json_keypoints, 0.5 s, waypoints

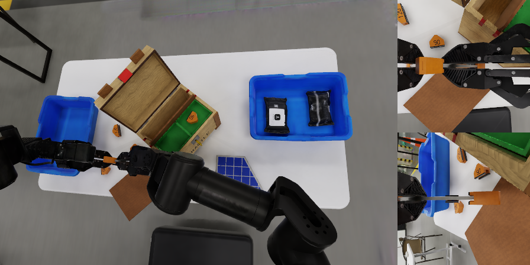R 361 180 164, 2 80 -61, -100 3 -1, 5. L 363 232 158, 0 -24 -97, -100 3 -1, 5. Camera 296 -199 855, 23 18 -96, 6 -98 -17
{"right": {"points": [358.2, 85.0, 236.9, 373.6, 180.1, 164.3, 348.5, 180.8, 164.1]}, "left": {"points": [362.1, 261.0, 274.1, 350.1, 232.4, 157.5, 375.0, 231.7, 157.8]}}

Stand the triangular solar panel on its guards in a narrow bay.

{"right": {"points": [357.7, 85.2, 236.5, 381.5, 180.0, 163.8, 339.5, 181.1, 163.6]}, "left": {"points": [360.9, 261.8, 272.9, 351.7, 233.3, 156.3, 371.7, 232.8, 156.5]}}
